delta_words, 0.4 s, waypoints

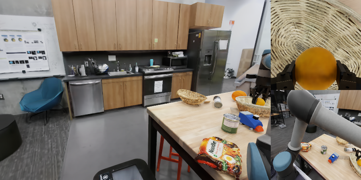R 743 320 738, 0 100 -1, 100 0 6, 47. Camera 399, -1 30 95, 100 2 0

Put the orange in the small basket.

R right 2 up 4 tipaway 0 close 40
